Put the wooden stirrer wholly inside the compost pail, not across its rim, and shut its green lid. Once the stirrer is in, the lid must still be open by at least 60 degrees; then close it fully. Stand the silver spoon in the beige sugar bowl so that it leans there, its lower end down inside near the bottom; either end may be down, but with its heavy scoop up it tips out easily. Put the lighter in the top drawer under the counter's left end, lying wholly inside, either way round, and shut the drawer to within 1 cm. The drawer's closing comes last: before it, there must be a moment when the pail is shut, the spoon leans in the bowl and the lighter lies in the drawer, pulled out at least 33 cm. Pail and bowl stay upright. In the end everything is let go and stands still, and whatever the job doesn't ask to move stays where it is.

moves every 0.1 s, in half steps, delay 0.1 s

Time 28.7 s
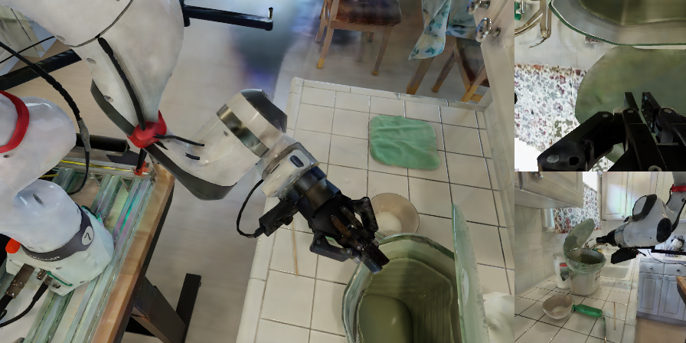C556 R540635297563524426576504565020e427527323

R463570533533508515504
R463574531537510516505
R468562526531510513500
R468566524535512514500
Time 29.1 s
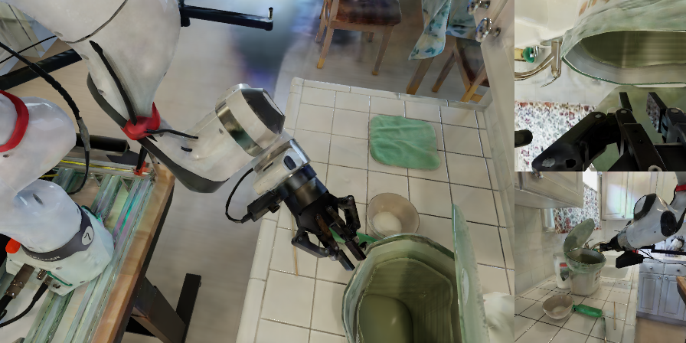C556 R534645302556541428579499561024e426526323

R464574524538514518500
R475558518531510515500
R474560517533512517500
R471566519538514520500
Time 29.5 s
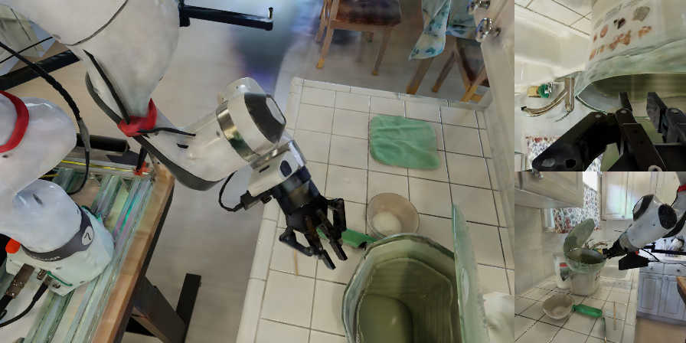C556 R530653304549554432583495556024e426526323

R469574519544518521500
R469578519546518523500
R475578518548520522500
R477578520550520522500
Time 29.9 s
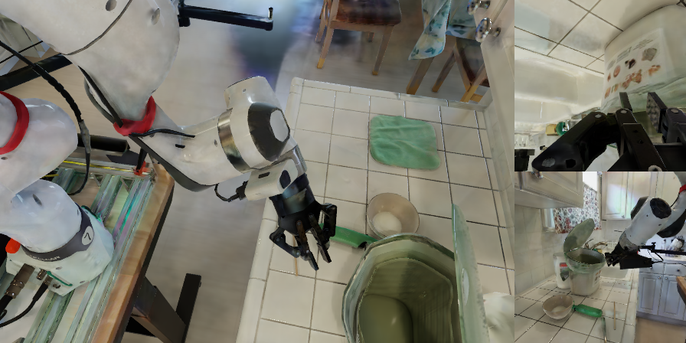C556 R522663307535574442590492544024e427527320

R486576523550522522500
R492574526552522520500
R499572529552522520500
R503570530554524517500
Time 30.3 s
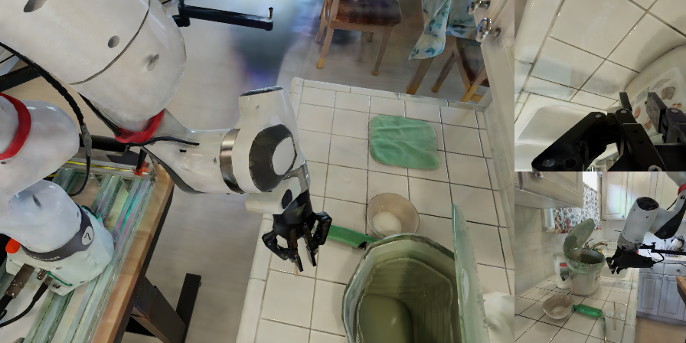C556 R518672310521588457595492530024e430529314

R508568533554524517500e547540417
R510566535554524517500e546544413
R512566536553524515500
R512566536553524515500
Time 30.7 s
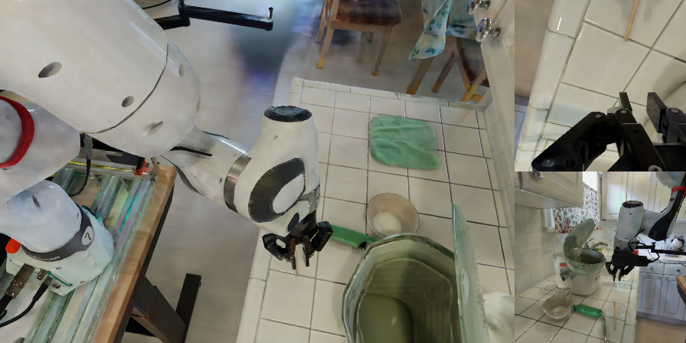C556 R517679314510596474598495517024e434532306

R512578536555524515500
R513590538555524513500
R516594534542518509500
R517592528531510505500
